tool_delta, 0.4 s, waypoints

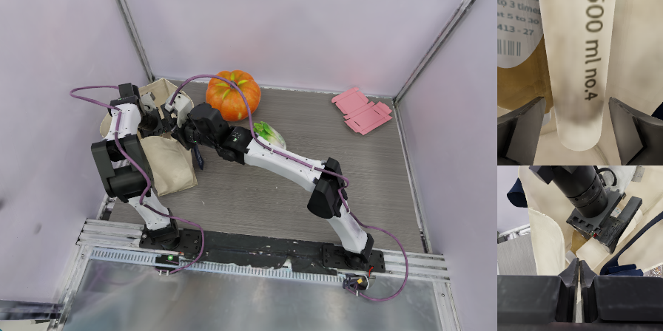R -209 663 479, -83 31 46, 49 0 87, 2. L -277 808 569, 25 87 41, 89 -38 25, 75. Camera 929, 2 87 49, 100 -2 0

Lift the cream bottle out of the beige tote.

R496500503500498500499 L499499517500500499491
